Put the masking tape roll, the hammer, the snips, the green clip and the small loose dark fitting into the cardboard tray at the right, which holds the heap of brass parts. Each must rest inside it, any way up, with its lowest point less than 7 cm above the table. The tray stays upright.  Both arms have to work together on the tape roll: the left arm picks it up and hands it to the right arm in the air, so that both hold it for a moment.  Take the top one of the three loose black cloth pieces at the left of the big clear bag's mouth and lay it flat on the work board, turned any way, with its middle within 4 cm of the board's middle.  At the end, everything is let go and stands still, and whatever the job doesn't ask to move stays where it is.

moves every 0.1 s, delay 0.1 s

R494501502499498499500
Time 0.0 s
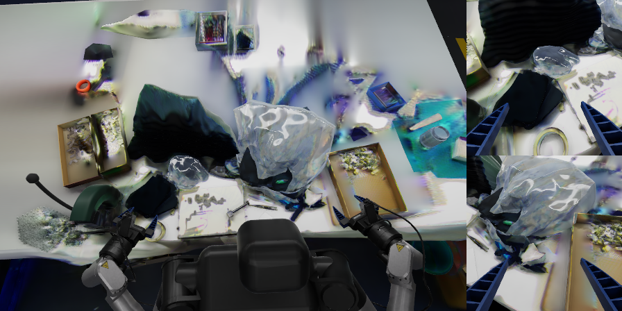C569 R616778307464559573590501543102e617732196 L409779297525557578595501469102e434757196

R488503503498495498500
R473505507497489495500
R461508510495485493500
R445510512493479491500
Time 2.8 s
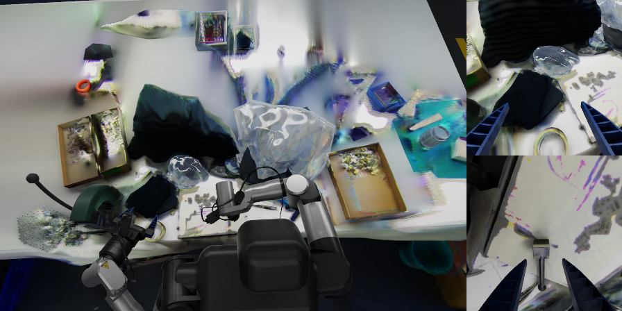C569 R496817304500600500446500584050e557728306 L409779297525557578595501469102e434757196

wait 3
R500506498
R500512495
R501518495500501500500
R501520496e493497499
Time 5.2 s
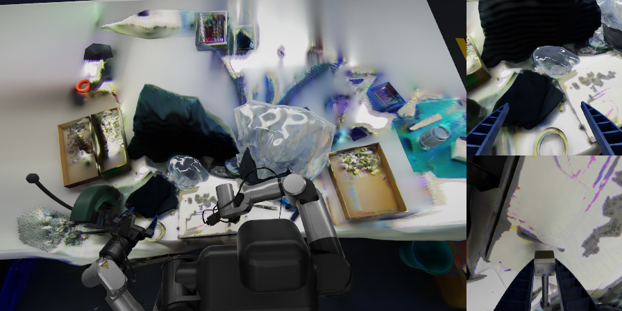C569 R498815302501600499447501585027e559721307 L409779297525557578595501469102e434757196

R526454507501493501490e528452513
R548471512502489500490
R560486512501486500490
R569496509500486499490
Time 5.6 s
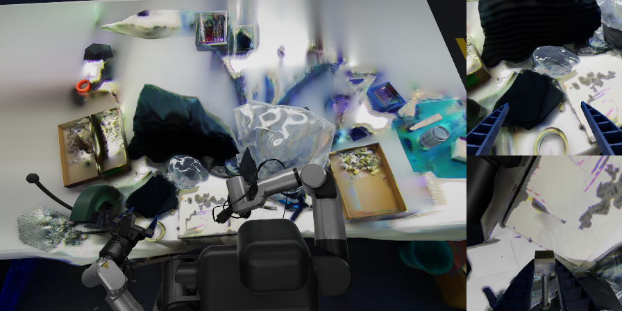C569 R514802306500600500434500575027e574708310 L409779297525557578595501469102e434757196

R569499508500486499490
R569500506500486499490
R570500506500486499490
R570499504499486499490
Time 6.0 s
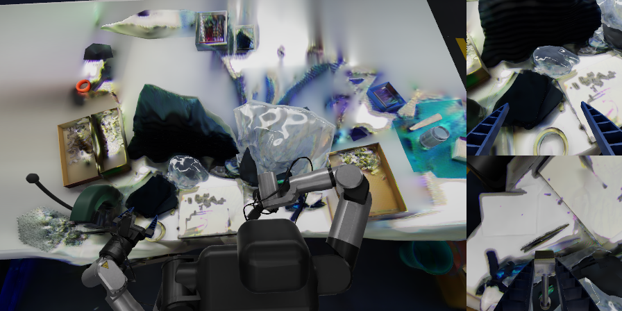C569 R542802310501600500419500558027e599703305 L409779297525557578595501469102e434757196

R570499503499487499490
R570500502500487499490
R570500502500487498490
R570500500499487498490
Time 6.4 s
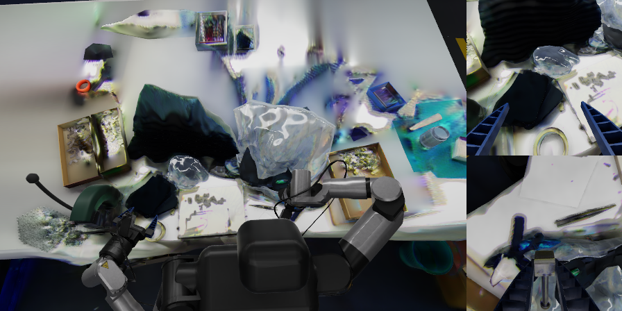C569 R570802312503600500408503539027e620697291 L409779297525557578595501469102e434757196

R569499500499487498490e537492452
R571500499500488498490e531493452
R571500498500488498490
R571499496499488497490
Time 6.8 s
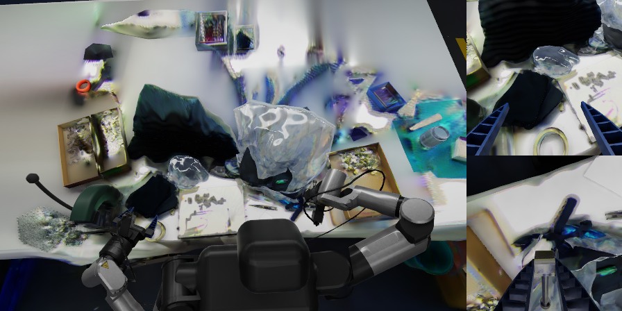C569 R598802312505600500401505516027e632693274 L409779297525557578595501469102e434757196

R570499497500488497490
R570499496500487497490
R572500494500487496490
R569504493500488496490
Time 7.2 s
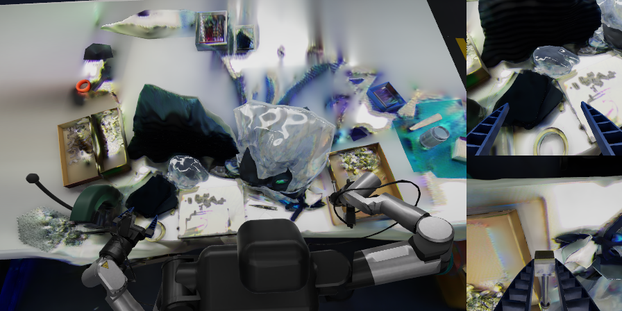C569 R626802311509600501401509493027e637689262 L409779297525557578595501469102e434757196

R566508493500489496490
R549523494500493497490
R534536496500496498490
R514537496499497500490
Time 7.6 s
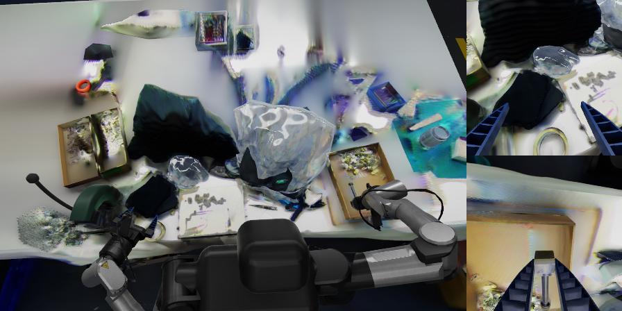C569 R646811309513599503403513480027e638690260 L409779297525557578595501469102e434757196

R506531497
R501522499e501517506
R500517500e501515503
R500509500500501500514
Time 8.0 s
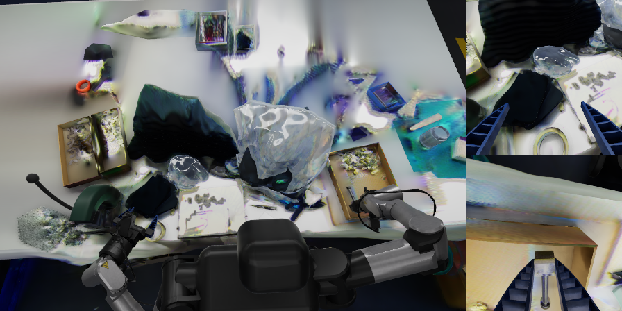C569 R648821309513599503403513480027e638696264 L409779297525557578595501469102e434757196

R499503500500500500512
R500499502501500500510
hold
hold
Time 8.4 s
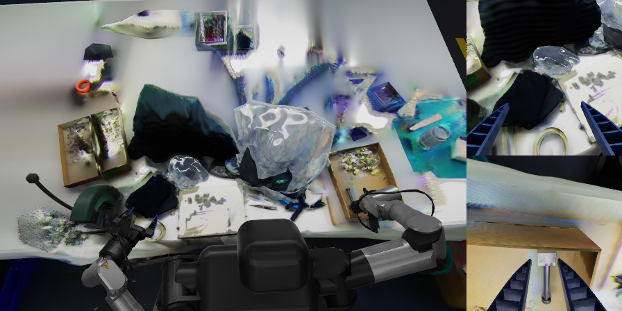C569 R648821309513599503403513480037e638697264 L409779297525557578595501469102e434757196

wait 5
R500493501
R500487500
R497471501500502500500
R493458501500503500500
